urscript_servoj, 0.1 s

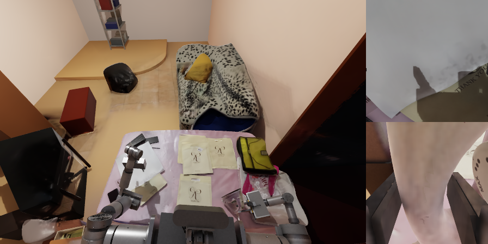R joints 95 -49 -89 -91 112 102 -81, 224 -300 129, -17 93 -34, 98 15 -10, 28. L joints -117 -87 105 -110 -11 134 -21, 460 426 104, 1 2 -100, 1 -100 -2, 80. Camera -58 43 1238, 68 4 -74, 6 -100 0
servoj([1.6596, -0.8517, -1.5617, -1.5924, 1.9633, 1.7738, -1.4172]) # right
rq_move(166) # right
servoj([-2.0379, -1.5174, 1.8381, -1.9174, -0.1999, 2.3444, -0.3726]) # left
rq_move(0) # left

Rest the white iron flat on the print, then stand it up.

servoj([1.7546, -0.8634, -1.6116, -1.6353, 1.9614, 1.7790, -1.1824]) # right
rq_move(255) # right
